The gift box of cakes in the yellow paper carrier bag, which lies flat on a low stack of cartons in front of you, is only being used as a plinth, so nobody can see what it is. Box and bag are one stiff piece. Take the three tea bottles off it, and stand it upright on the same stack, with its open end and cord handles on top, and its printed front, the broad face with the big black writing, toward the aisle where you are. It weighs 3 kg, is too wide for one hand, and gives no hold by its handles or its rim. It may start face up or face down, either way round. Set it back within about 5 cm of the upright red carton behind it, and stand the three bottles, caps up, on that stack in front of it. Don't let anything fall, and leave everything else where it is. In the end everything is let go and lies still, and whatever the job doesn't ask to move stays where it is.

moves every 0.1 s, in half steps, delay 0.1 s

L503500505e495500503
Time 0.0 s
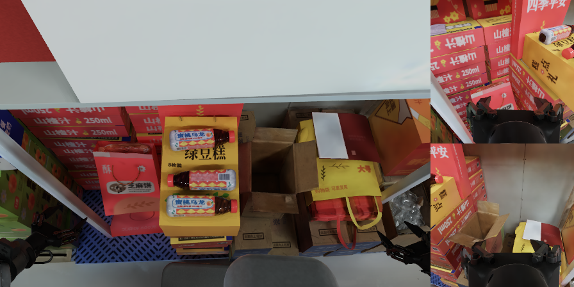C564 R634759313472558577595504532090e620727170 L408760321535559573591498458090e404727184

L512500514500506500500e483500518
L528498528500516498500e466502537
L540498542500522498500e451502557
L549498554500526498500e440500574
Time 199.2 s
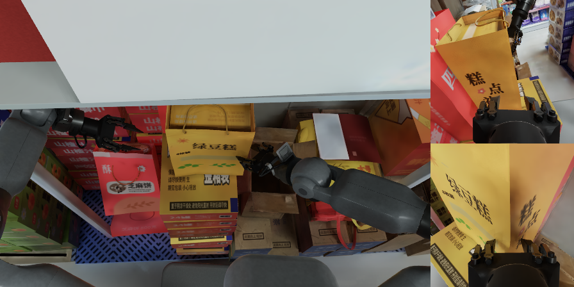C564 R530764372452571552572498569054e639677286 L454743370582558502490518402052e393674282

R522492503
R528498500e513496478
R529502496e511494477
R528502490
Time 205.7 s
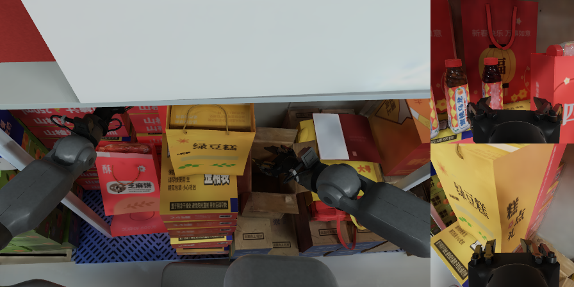C564 R541753366451569554573498569052e646674269 L440726417526514596596500474089e387679271

L483496548496462499500e547458566
L490504537494464501500e547464562
L496512526494468501500e546472557
L504514515494472499500e543478551
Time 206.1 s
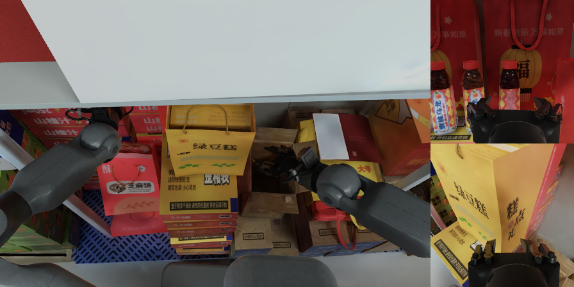C564 R541753366451569554573498569052e646674269 L436725425498517599600500502089e396671283

L505518509494478499500e536486542
L507516505494484501500e528490532
L504512503496490501500e517494519
L504504501e509498509
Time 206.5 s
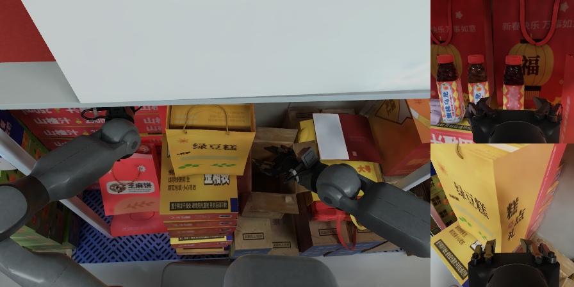C564 R541753366451569554573498569052e646674269 L436727427484520596599500517089e402668291

hold
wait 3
L496506524e510504516
L488516569e528516545
L480524604e541528567
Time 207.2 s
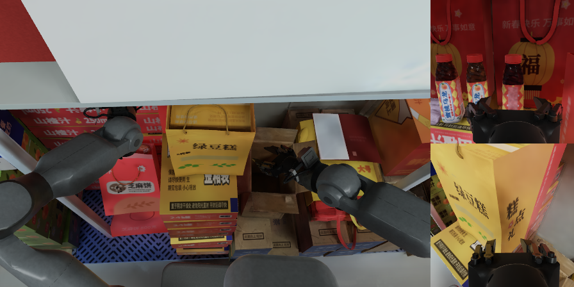C564 R541753366451569554573498569052e646674269 L436729432483521596599500517089e405669295

L480520590e536528558
L487508545e518516529
L496500512
hold
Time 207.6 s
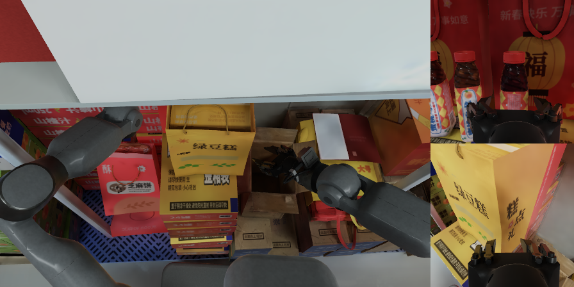C564 R541753366451569554573498569052e646674269 L433732443482521596598500518089e410672302

hold
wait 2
L500500500500500500460
L500500500500500500460
L500500500500500500460
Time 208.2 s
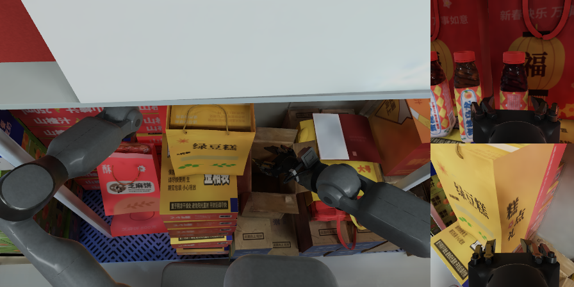C564 R541753366451569554573498569052e646674269 L433732443483521596598500518060e410672302

L500500500500500500460
L498502500500500500460
L498502500500500500460
L498502500500500500460
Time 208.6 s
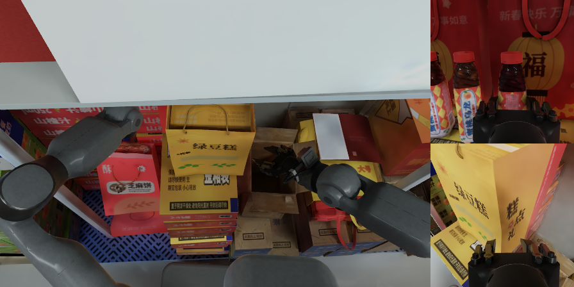C564 R541753366451569554573498569052e646674269 L434732444483521596598500518055e410672302

L498492500
L498482500
L498470500
L498458502
L499448504
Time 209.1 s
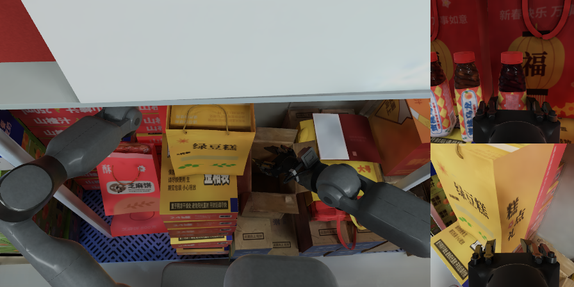C564 R541753366451569554573498569052e646674269 L433730443483523596598501518055e410671301

L501454504
L503466505
L501474504
L501476504
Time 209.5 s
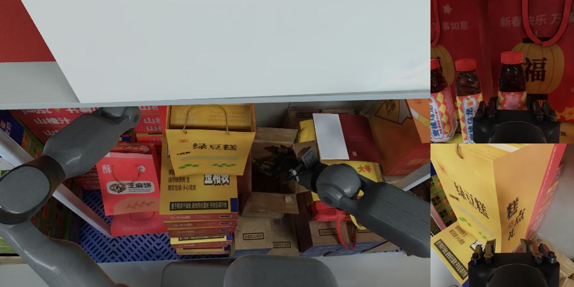C564 R541753366451569554573498569052e646674269 L433728443483523596598501518054e409670300

L501476504
L501476504
L501476504
L502480502
L500488502
L500494500
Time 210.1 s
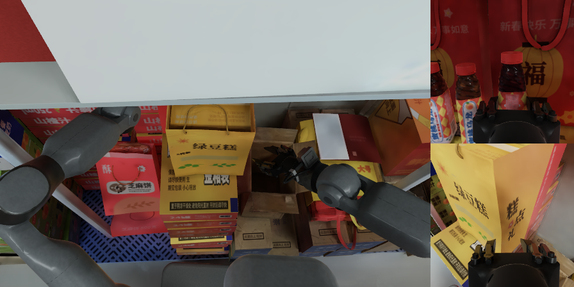C564 R541753366451569554573498569052e646674269 L433725443483521596598500518055e409669300

hold
hold
hold
hold
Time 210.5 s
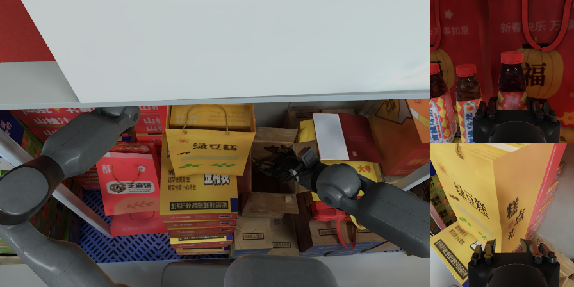C564 R541753366451569554573498569052e646674269 L433725443483521596598500518054e409669299

hold
L502498498502502502490e498498498
L503492492503510507490e494490487
L505490479504522513490e486480472
L504492462507530519490e478474456
L511506441505538523490e474470444
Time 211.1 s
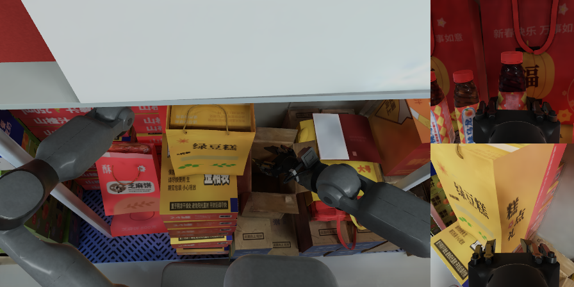C564 R541753366451569554573498569052e646674269 L435721440495515599600508503054e407666294

L523528414498546524490e472470433
L531550387495552521490e469472425
L539572358491554519490e467476420
L547592331485556516490e468484418
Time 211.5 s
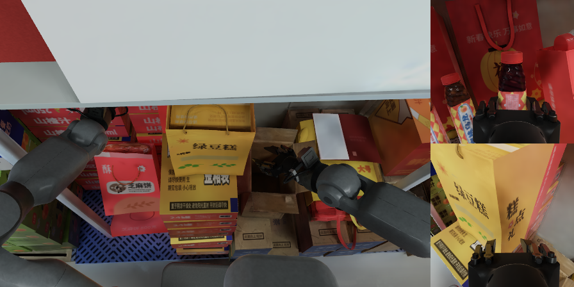C564 R541753366451569554573498569052e646674269 L441727422525517595593523471054e401661282

L559600311480558509490e470490419
L565598297479558505490e471498423
L565588295480554501490e474504429
L563574307480548497490e479506438
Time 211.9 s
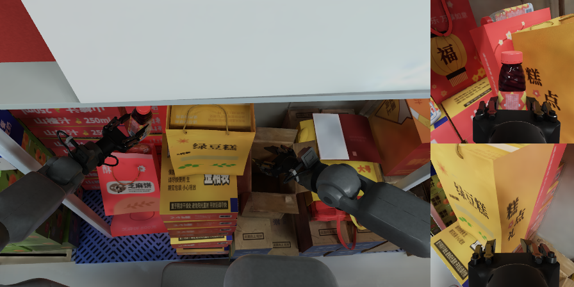C564 R541753366451569554573498569052e646674269 L454746384561531573570523432054e396659267

L557556333482540495490e483508451
L546538369487530494490e487508464
L528520421493518495490e493506479
L511508469496506497490e497502491
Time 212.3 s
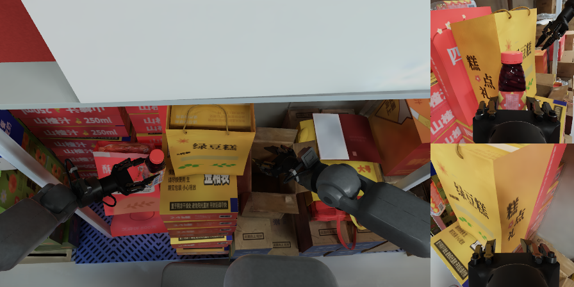C564 R541753366451569554573498569052e646674269 L465756352579536550548514414054e392661257

L501502492
L501502496
L501504496
L503504496
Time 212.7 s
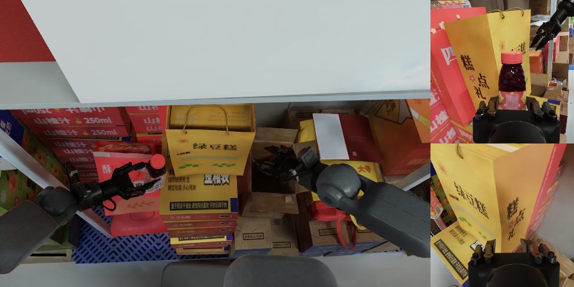C564 R541753366451569554573498569052e646674269 L465756352579536550548514413054e392661256

L503504496
L500504498
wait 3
L504504503e501500504
L516508504500502500490e502502516
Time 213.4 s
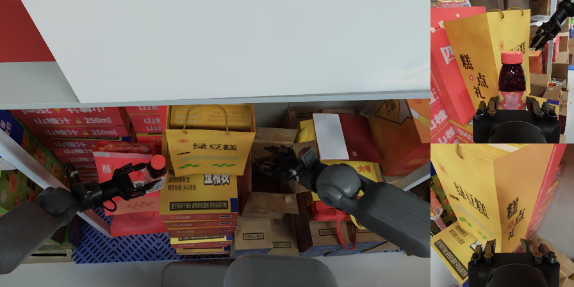C564 R541753366451569554573498569052e646674269 L465757351579536550548513413054e392661257

L533514509500506502490e505504535
L551520512500508502490e506508552
L565528514500508500490e509514564
L579534512498510498490e511522576
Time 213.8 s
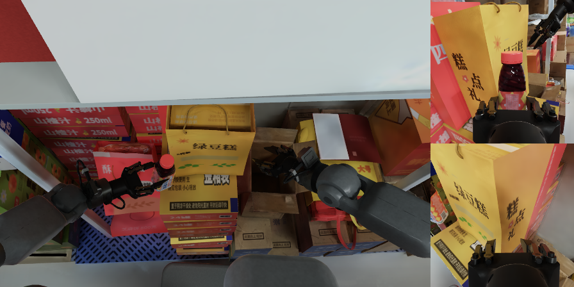C564 R541753366451569554573498569052e646674269 L472760353580536547546513412054e393663265

L594536506499512496490e512532583
L605534503499512494490e512542583
L609534498498512490490e512552583
L612530493496510487490e513560579
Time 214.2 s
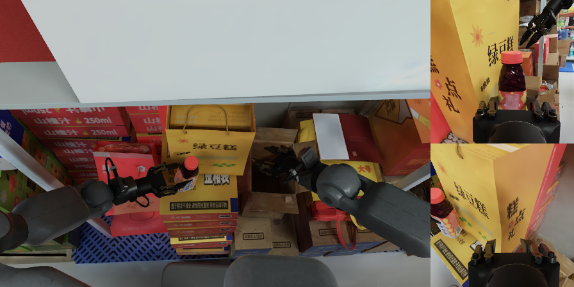C564 R541753366451569554573498569052e646674269 L494768355585533540539510409054e395671282

L607526490496506485490e514564571
L601518487496506483490e511566560
L589512485496504483490e511564550
L572504491498502486490e509556538
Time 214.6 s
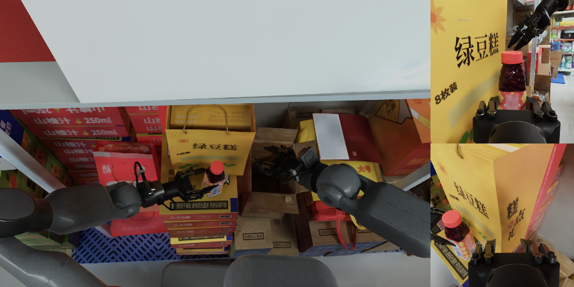C564 R541753366451569554573498569052e646674269 L513773353589525537538503407054e398683294

L554500492499502490490e506542525
L533498495499502494490e504526515
L514498498e501512506
L504498501
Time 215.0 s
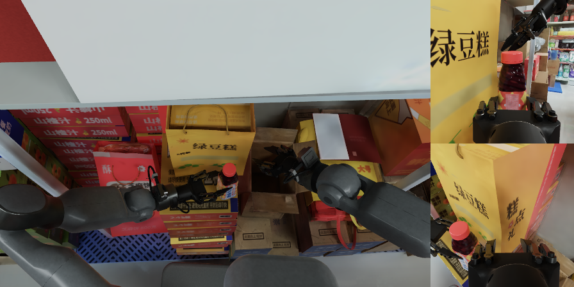C564 R541753366451569554573498569052e646674269 L520774352591522536537500407054e399689298

hold
L502496498
L504496499
L502496498
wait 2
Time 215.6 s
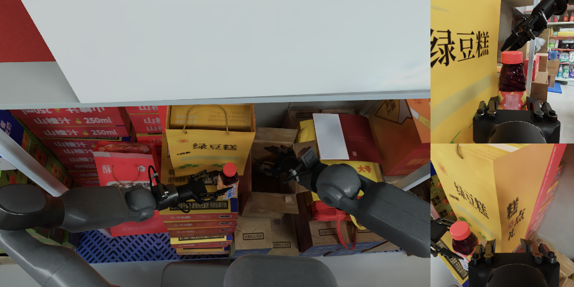C564 R541753365451569554573498569052e646674269 L520773352591521536537500407054e399690299

hold
L500504500
L500508500
L500510500e487528492
L502508502e482534487
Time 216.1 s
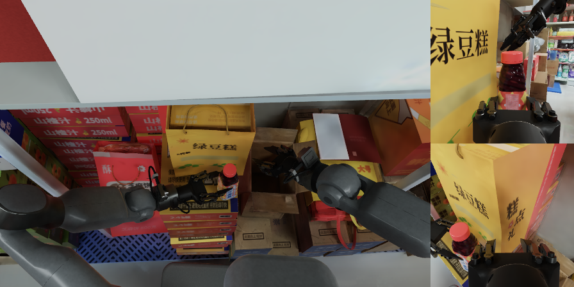C564 R541753365451569554573498569052e646674269 L520774352591521536537500407054e398691298

L500508502
L500508502
L500506502
L500504502e489522492
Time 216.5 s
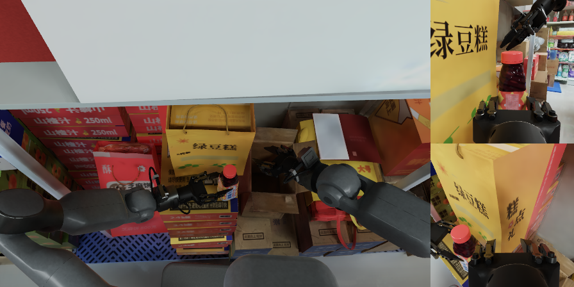C564 R541753365451569554573498569052e646674269 L520776352591521536537500407054e396695297

L502506500e487526490
L500508502
L500508502
L500508500
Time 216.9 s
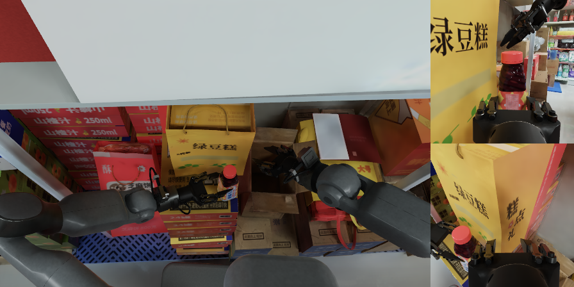C564 R541753365451569554573498569052e646674269 L520777352591521536537500407054e395698296

L502508500
L502506500500500500536e495516495
L500504500500500500536e493516493
L498506500500498500532
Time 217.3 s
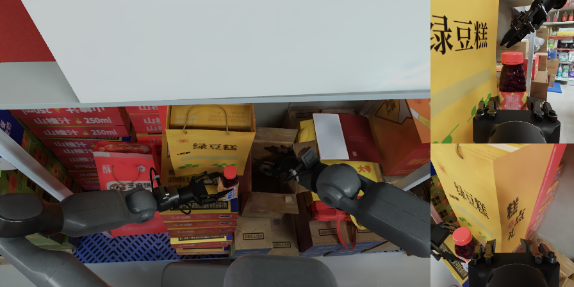C564 R541753365451569554573498569052e646674269 L521777352591520536537500407066e395699296

L499512496498498502513
L499510496
L497510495
L496508497
